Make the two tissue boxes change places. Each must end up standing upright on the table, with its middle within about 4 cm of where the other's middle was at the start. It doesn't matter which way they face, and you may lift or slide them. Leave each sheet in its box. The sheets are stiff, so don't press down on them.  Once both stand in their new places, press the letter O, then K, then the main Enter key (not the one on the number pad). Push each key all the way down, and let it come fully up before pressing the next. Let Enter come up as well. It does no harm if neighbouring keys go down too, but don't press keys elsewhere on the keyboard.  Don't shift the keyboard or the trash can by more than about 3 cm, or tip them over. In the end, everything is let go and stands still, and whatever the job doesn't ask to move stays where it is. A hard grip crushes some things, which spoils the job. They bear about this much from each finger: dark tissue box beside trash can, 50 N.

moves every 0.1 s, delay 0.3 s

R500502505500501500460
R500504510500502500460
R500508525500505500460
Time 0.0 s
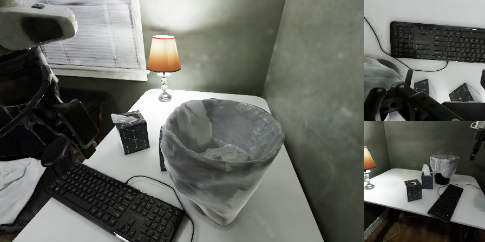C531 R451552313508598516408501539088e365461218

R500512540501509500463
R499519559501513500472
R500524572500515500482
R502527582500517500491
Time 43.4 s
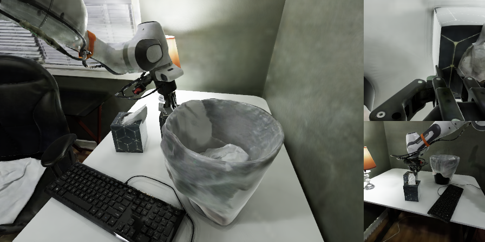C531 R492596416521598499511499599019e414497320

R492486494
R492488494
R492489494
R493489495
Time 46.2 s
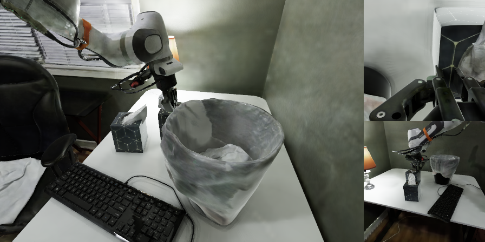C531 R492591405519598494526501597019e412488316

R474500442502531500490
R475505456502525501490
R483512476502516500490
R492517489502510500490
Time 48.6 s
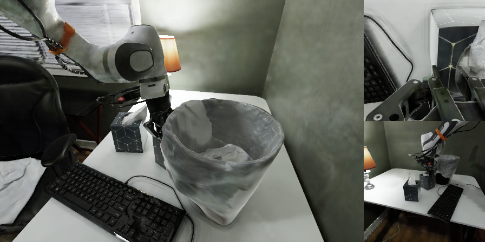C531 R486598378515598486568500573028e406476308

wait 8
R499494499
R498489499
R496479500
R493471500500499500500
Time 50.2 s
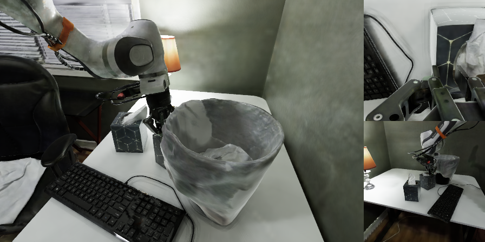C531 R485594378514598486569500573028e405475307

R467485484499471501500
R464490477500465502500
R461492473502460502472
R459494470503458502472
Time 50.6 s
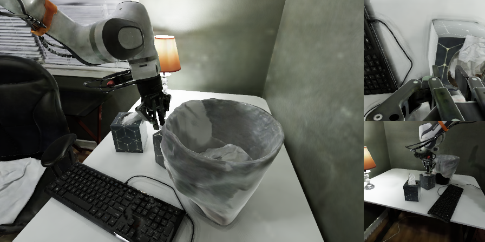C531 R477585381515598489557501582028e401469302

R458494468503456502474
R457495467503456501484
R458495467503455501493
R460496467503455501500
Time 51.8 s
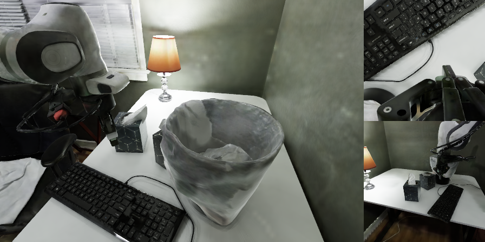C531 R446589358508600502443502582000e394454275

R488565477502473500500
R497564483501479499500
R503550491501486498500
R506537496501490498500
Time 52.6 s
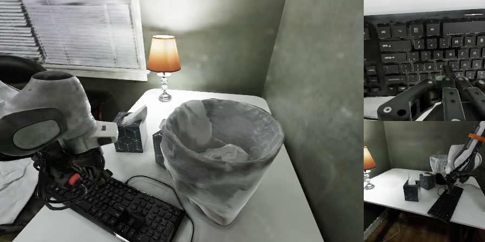C531 R437617345502600504413500550000e397460288

R504500505503497498500
R504500505503497498500
R503501503502498498500
R502501500
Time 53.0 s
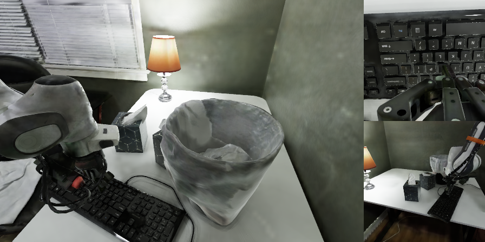C531 R437618345502600504413500549000e398461289

hold
hold
hold
hold
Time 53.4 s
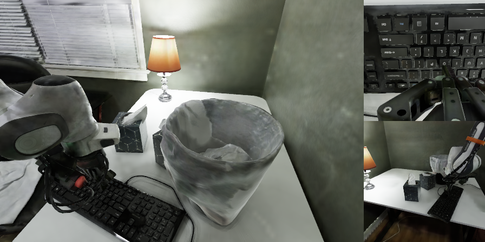C531 R439618347503600506412500547000e399461290

hold
hold
hold
hold
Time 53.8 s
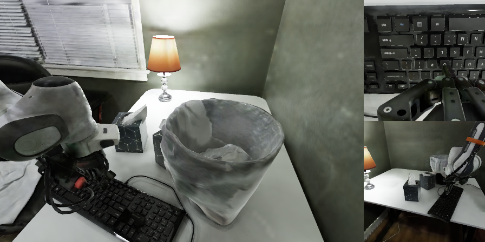C531 R438618346504600506412500547000e399461290

hold
R500501500
R500502500
R500504500
R500506500
R500508500
R500510501
R500510501
R501510501
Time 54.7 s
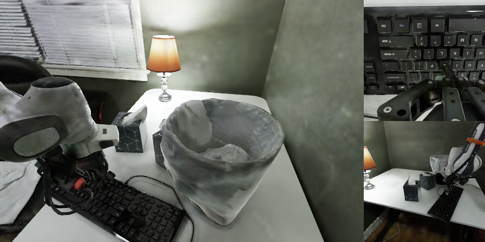C531 R438619346504600506412500547000e399461290

R501510501
R501510502
R501510502
R501510503
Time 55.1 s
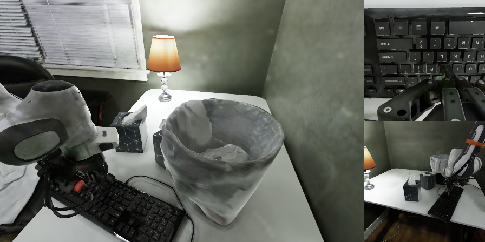C531 R438621346504600506412501547000e400462292

R502511503
R502511504
R503511504
R503511504
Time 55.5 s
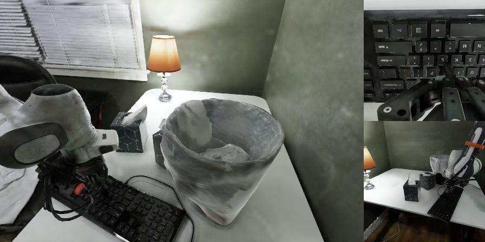C531 R437623345504600506412501547000e401463293

R502511504
R500500500
hold
hold
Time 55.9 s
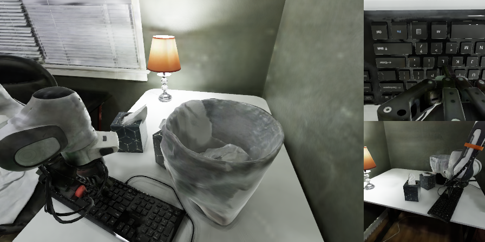C531 R438624345504600507412501547000e402464294

hold
R500494500
R500488500
R493484498
R484481496
R479490494
R479499494
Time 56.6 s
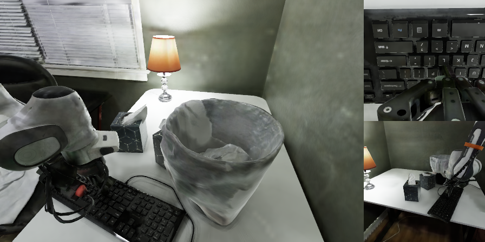C531 R438622346505600507412501547000e401463293

R485505494
R491507496
R495507499
R497508501
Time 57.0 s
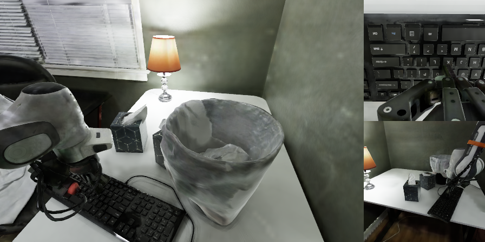C531 R434621344504600507411501545000e399462291

R498509502
R499510502
R500510502501503501500
R500510502
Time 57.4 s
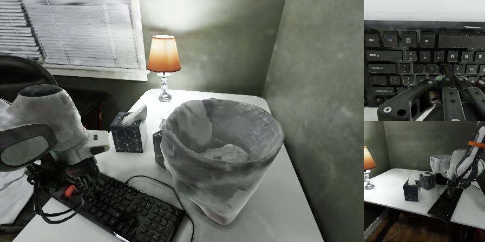C531 R433622344504600506410501544000e399462292

R501508502
R501507502
R501505502
R501505502
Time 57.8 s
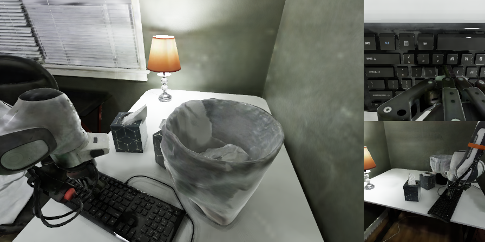C531 R432624344504600507411500546000e400463293

R501505502
R501505502
R501505502
R501505502
R501500502
R501495502
R502487501
R504480501
R515478494
R524479487
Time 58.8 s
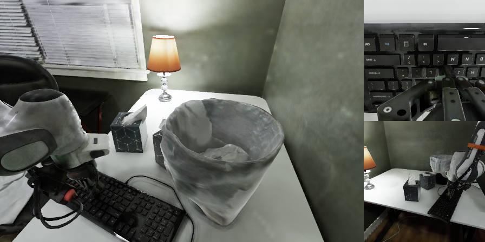C531 R432624344504600508411500546000e400463292

R538485478
R548491472
R546498473
R539502479
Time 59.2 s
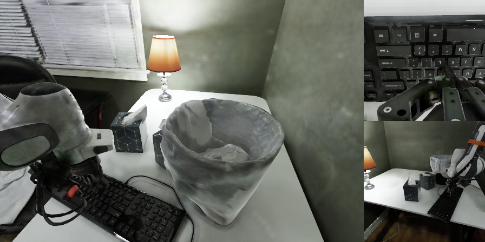C531 R439619343505600509412500547000e401461289

R522508491
R508514500
R500516505
R498515506
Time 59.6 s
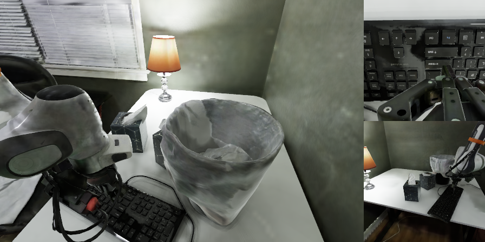C531 R453618334506600508412501547000e405461286

R500513506
R503511506
R504510505
R504510505
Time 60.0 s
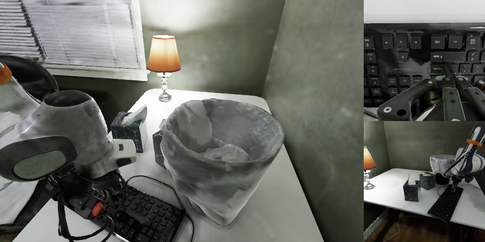C531 R452621334504600507411500546000e407462287

R503510505
R503510505
R503508505
R503507505
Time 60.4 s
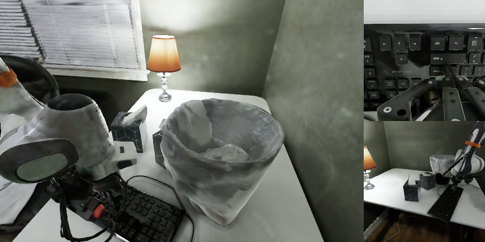C531 R452623334504600507411500546000e408463288

R503505504
R503505504
R503505504
R503505504
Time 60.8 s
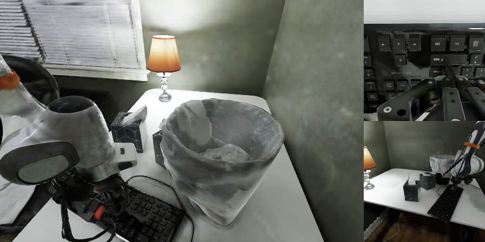C531 R452624334504600507411500546000e409464289

R503505504
R503505504
R503499504
R503493504
R502476502
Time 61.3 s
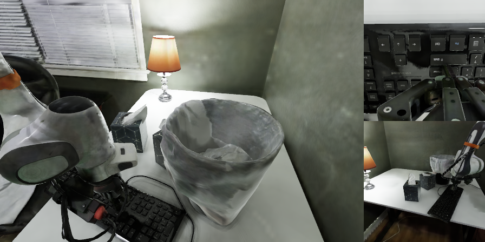C531 R452624334504600507411500547000e409464289

R501460500
R493440487499500501540
R485424476499501501540
R477422467500501501540
R472426463500502501540
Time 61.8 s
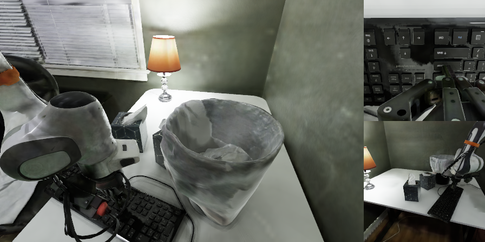C531 R454618335504600507411501545002e405461283

R473442468500502502540
R476458474500502501540
R483475480500502501540
R489487484499503501540
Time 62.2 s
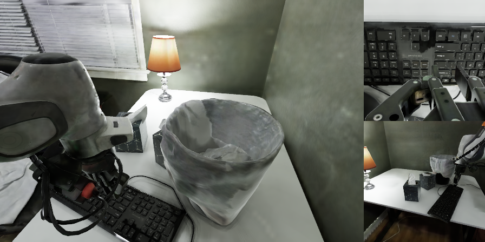C531 R453601329504600507411501545033e396453268

R492495487498503501534
R494497490498502501525
R495498491498502501517
R496497491498502500508
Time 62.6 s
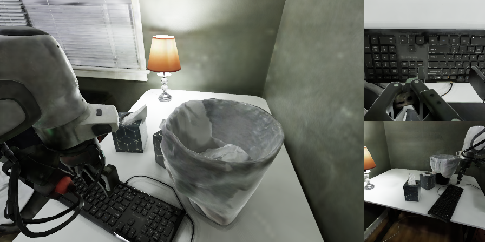C531 R449593326504600509411500545067e389451255

R496497493
R496497496
R496497498
R498498500
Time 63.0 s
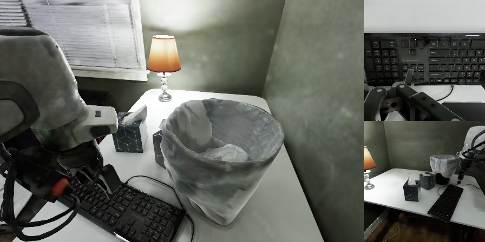C531 R448593324504600507411500546088e388451254

hold
hold
R500502502
R500502502
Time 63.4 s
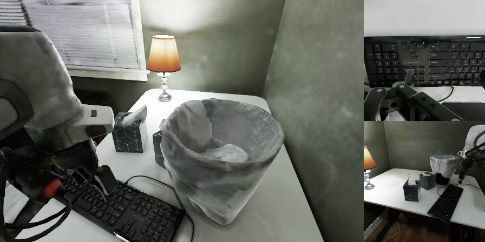C531 R448592323504600507412500547088e387451252

R500502501
hold
R501502501
R501502501
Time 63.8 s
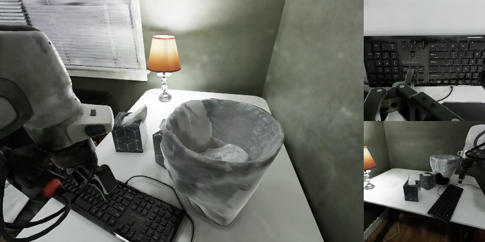C531 R447592323504600507411500547088e387451252

R501502501
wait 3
R502500501
R502499502
R502499502
R502499502
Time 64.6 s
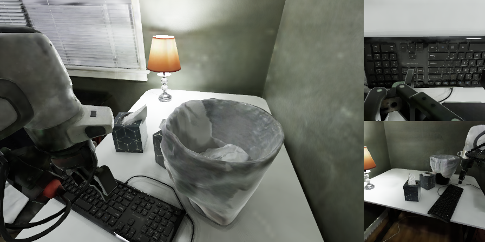C531 R447593323504600507411500547088e387451252

R501500501
R501500501
hold
hold
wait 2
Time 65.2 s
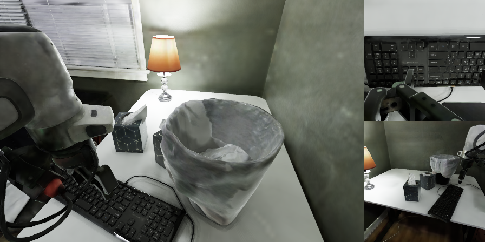C531 R447593323504600507411500547088e387451253

hold
hold
hold
hold
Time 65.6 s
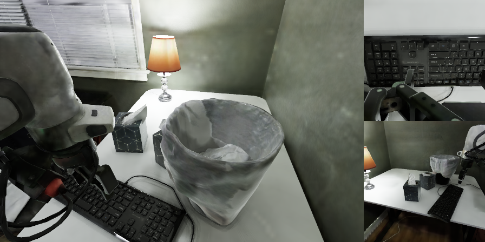C531 R448593324504600507411500547088e387451253

hold
hold
hold
hold
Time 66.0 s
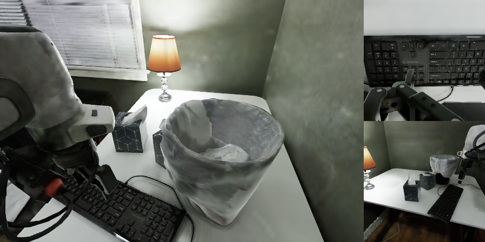C531 R448593324504600507411500547088e387451253

done
